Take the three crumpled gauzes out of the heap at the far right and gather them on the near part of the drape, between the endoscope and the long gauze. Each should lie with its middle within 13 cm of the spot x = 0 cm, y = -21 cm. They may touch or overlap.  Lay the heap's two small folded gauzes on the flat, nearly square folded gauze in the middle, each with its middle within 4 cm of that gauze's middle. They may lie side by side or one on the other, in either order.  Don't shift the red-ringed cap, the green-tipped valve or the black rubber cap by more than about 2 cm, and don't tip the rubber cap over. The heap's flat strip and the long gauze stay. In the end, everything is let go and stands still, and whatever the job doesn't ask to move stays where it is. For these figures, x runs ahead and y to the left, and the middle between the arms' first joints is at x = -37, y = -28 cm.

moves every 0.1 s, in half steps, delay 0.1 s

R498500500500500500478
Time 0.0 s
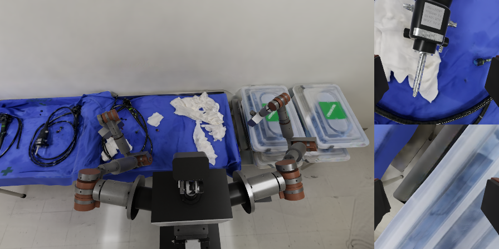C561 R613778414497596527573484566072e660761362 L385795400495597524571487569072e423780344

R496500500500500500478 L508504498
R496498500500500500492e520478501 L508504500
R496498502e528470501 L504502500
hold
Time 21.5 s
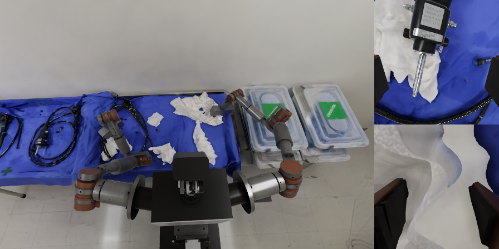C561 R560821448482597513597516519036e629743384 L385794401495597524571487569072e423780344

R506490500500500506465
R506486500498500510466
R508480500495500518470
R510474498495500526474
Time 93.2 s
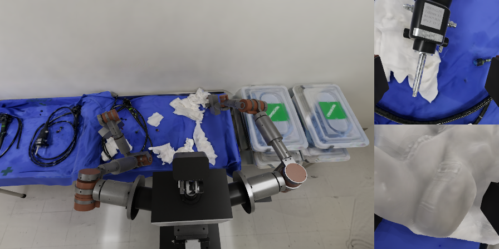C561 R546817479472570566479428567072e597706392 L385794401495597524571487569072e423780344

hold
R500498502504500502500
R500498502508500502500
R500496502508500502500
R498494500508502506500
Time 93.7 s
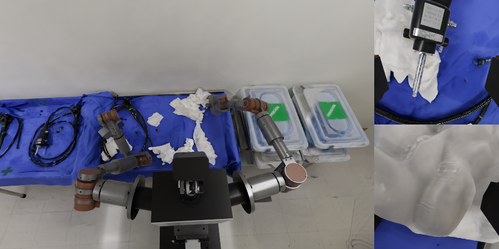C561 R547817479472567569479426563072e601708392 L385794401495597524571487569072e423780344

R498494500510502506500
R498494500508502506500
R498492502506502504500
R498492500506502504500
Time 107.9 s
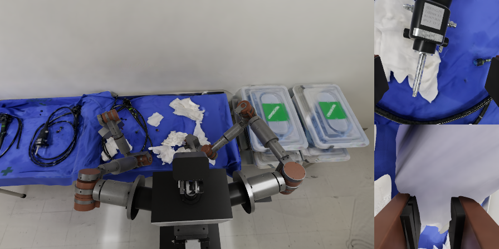C561 R499812393442556559469418548016e589722388 L385794401495597524571487569072e423780344

R500502500500500500530
R500492500498500500530
R504480492500500500518
R511470486
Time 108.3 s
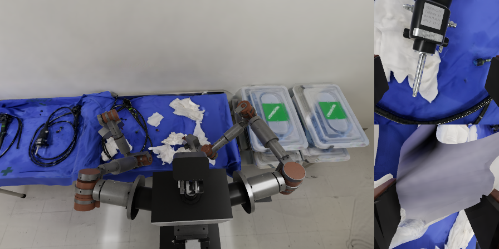C561 R500811392442557559469418548045e590721388 L385794401495597524571487569072e423780344

R515454475500500500527
R519440469500500500527
R511422482500500500508
R500410496
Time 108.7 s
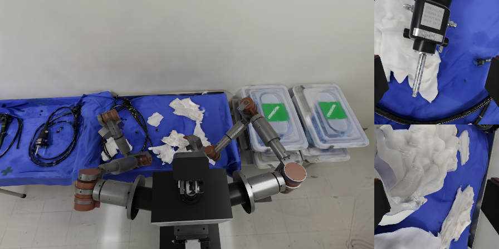C561 R503799386442558558468419549072e591712389 L385794401495597524571487569072e423780344

R498400502
R498392504
R498434504
R498482504
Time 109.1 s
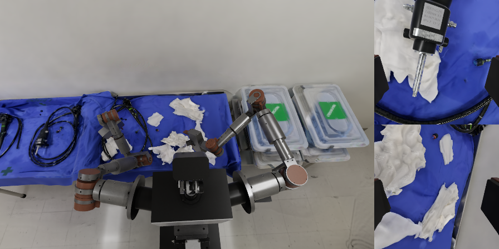C561 R502780387442557559469418548072e592699389 L385794401495597524571487569072e423780344

hold
hold
R498502502e502502500
R493510512496502498500e502508502
R487520523492506496500e504516502
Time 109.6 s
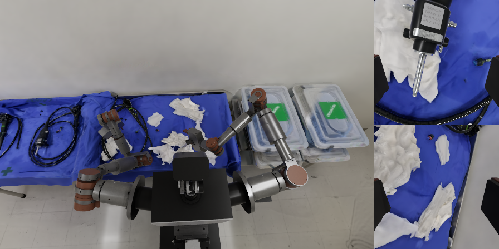C561 R502781388443558559468419549072e593699389 L385794401495597524571487569072e423780344

R478526535490508494500e504526504
R472532543484510493500e504532504
R470534551480512495500e506536504
R465536560478512497500e506542502
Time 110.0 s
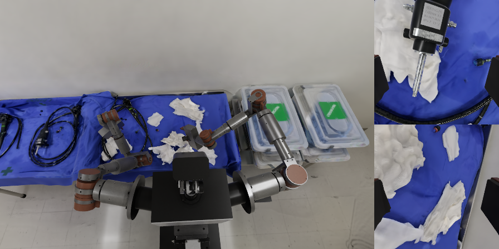C561 R496788397450567555468427560072e594705390 L385794401495597524571487569072e423780344

R465536568474514501500e508546502
R465536574472516507500e508550500
R468532583471516511500e508552500
R474530595471518513500e510552498
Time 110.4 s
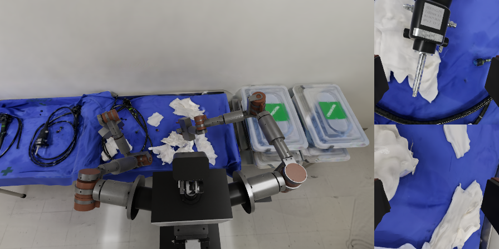C561 R488795413452575545477440576072e596714390 L385794401495597524571487569072e423780344

R483528605475520517500e508552496
R495524614477522523500e512552495
R511522621481524523500e512548495
R526524623487526521500e510546492
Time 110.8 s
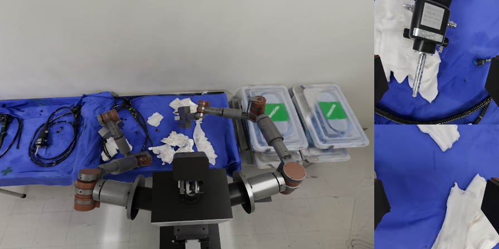C561 R486800437447575540498451587072e597725389 L385794401495597524571487569072e423780344

R541526618491524520500e510542492
R551528612493524518500e510538492
R556526597495524514500e506530492
R553522578497520512500e506524494
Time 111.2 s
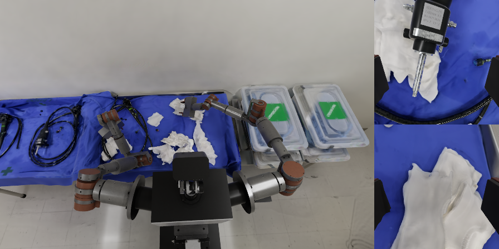C561 R496805461445570546520457588072e599733388 L385794401495597524571487569072e423780344

R543518558500516508500e506518496
R529512533500510504500e502512496
R511504513e500504498
hold
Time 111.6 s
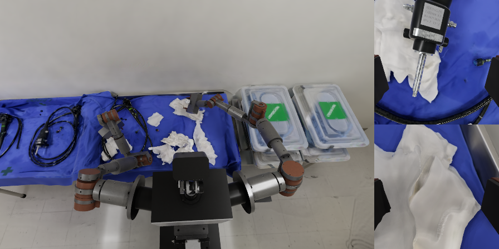C561 R502807469446568550528458586072e600736387 L385794401495597524571487569072e423780344

hold
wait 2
R498502502e498502498
R496502506500498502500e492510496
R493504512502496504500e486518491
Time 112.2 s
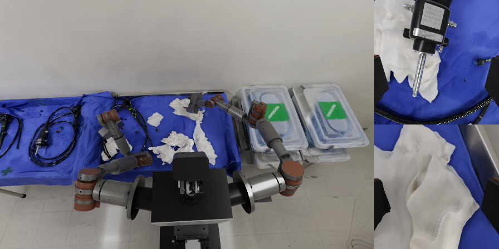C561 R502807470446567550527458586072e599737387 L385794401495597524571487569072e423780344

R493510516e481526487
R493518518500498504500e475530485
R497522516502498506500e475528485
R503528512e481528485
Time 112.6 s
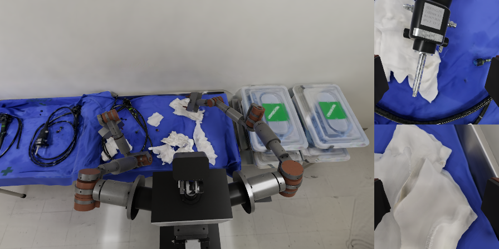C561 R501810474442564550527457586072e595742384 L385794401495597524571487569072e423780344

R506530508500498504500e479526485
R506526506e485520487
R506518502e490512494
R502506500e498504498
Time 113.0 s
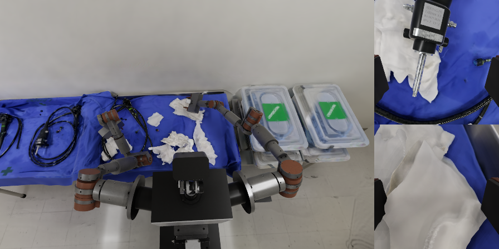C561 R502815476441563550527457586072e592746382 L385794401495597524571487569072e423780344

hold
hold
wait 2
R500502500
R498504502
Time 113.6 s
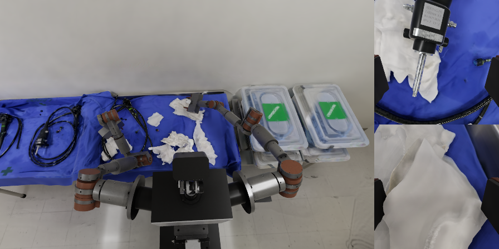C561 R502815476441563550527457586072e591747381 L385794401495597524571487569072e423780344

R498504502
R500506500
R500506502
R500504502
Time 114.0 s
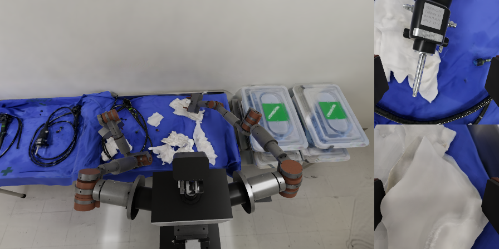C561 R502816477441563550527457586072e590747381 L385794401495597524571487569072e423780344

R498502500
R500504502
R500504502
R500504502
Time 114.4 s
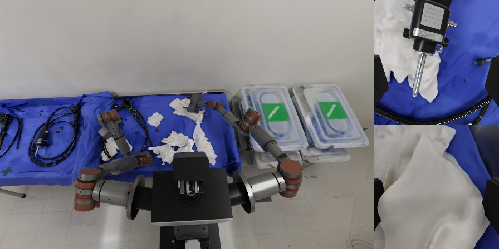C561 R502817477441563550527458586072e588747380 L385794401495597524571487569072e423780344

R500506502
R500506502
R500504502
R500504500
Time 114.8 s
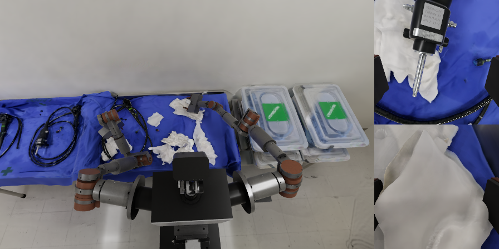C561 R502818477440563550527458586072e586747380 L385794401495597524571487569072e423780344

R500504500
R500504502
R500500500
R500500500
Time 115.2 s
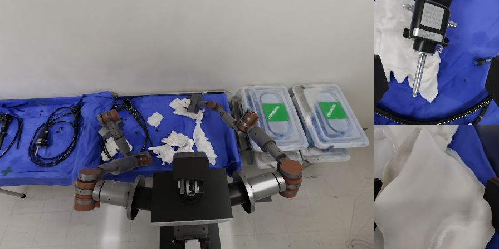C561 R502818477440563550528458587072e584746379 L385794401495597524571487569072e423780344

hold
hold
hold
R500500500500500500495
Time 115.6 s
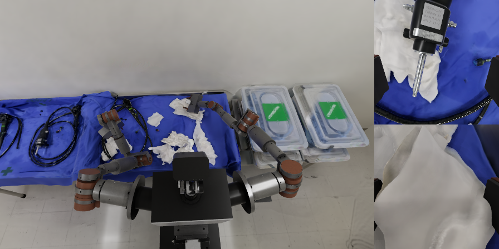C561 R502818477440563550527458586072e584746379 L385794401495597524571487569072e423780344

R500500500500500500495
R500500500500500500494
R500500500500500500495
R500500500500500500494
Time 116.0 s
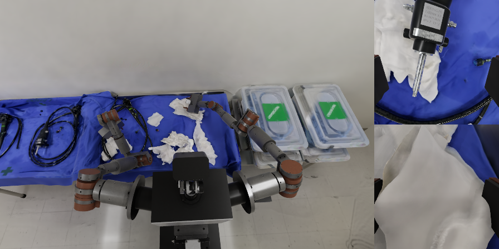C561 R502818477440563550527458586069e585746379 L385794401495597524571487569072e423780344

R500500500500500500507
R500492496
R498484494
R504470492
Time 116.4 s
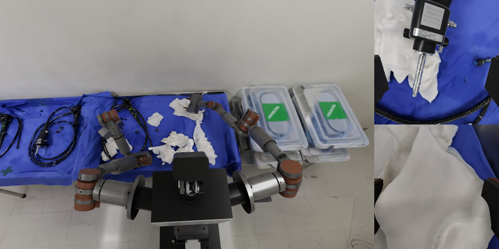C561 R502817476440563549528459587068e589746381 L385794401495597524571487569072e423780344

R510458492
R515442489
R517426485
R512454495
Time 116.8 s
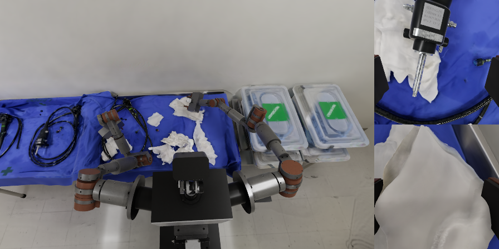C561 R504805473440563550528459587068e600742385 L385794401495597524571487569072e423780344

R506488502
hold
hold
hold
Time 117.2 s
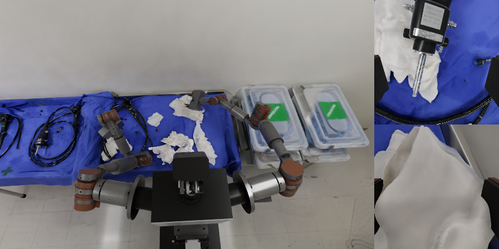C561 R504803474440563550528458586068e604739386 L385794401495597524571487569072e423780344

hold
R498500498e500500500
R494504492496500500500e496500500
R487508483494502500500e490498500
R479512475492504500500e486498499
R475516469488504497500e482498497
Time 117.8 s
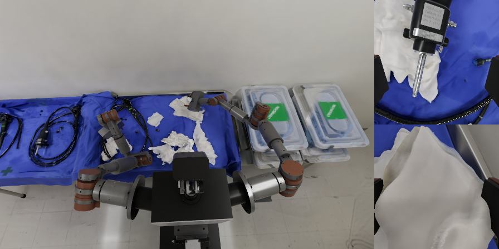C561 R503805471442565548529462588068e602739386 L385794401495597524571487569072e423780344

R472518465486506499500e478500497
R470520461486506499500e476498497
R470522457486508497500e474496497
R468522455486512495500e470496495
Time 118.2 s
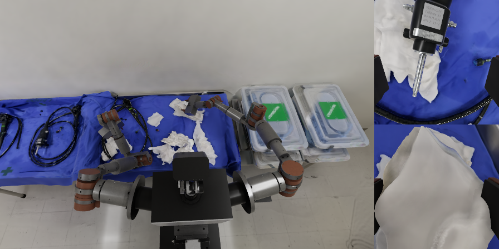C561 R497810462445571544534471590068e597739385 L385794401495597524571487569072e423780344

R470520455486512495500e466496494
R470520453486514495500e466496492
R472520455486516495500e464496492
R472516457488518495500e462496490
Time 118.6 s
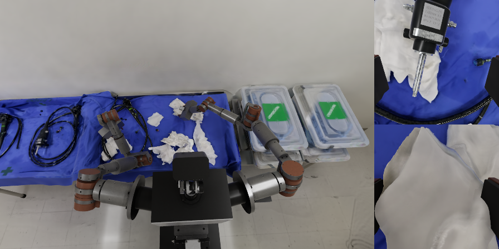C561 R491815452453578541543480588068e590738384 L385794401495597524571487569072e423780344

R476512461492520494500e462496490
R478508463494522496500e464494490
R479506467496524498500e464494490
R483502471498524496500e464494488
